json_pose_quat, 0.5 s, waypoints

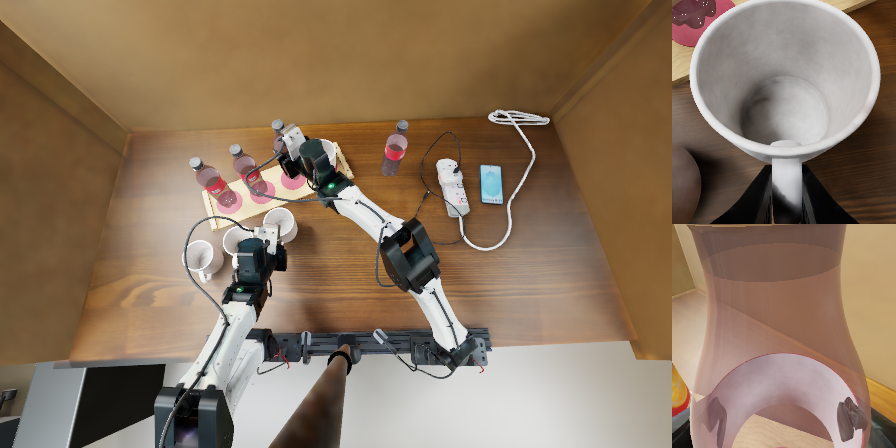R 544 205 194, 71 66 -25, 67 -74 -1, 58. L 287 231 79, 72 -8 -69, -9 -100 1, 13. Camera 56 25 879, 34 4 -94, 1 -100 -4
{"right": {"position": [0.544, 0.205, 0.194], "rotation": [0.224, -0.737, -0.284, -0.571], "gripper": 0.058}, "left": {"position": [0.287, 0.231, 0.079], "rotation": [0.025, 0.917, -0.039, 0.395], "gripper": 0.013}}

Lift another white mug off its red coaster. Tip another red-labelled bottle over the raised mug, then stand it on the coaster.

{"right": {"position": [0.552, 0.212, 0.169], "rotation": [0.214, -0.737, -0.272, -0.581], "gripper": 0.017}, "left": {"position": [0.285, 0.233, 0.073], "rotation": [0.022, 0.923, -0.031, 0.383], "gripper": 0.000}}
